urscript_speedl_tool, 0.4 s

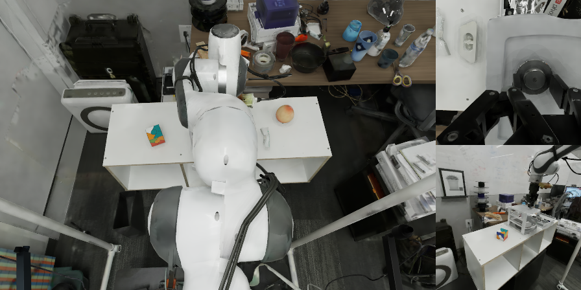R 17 815 556, 0 100 0, -100 0 -9, 40. Camera 1315, 0 89 46, 100 0 0

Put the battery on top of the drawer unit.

speedl(in_tool([0.090, 0.036, -0.035, -0.30, -0.06, -0.01]), a=5)
rq_move(140)
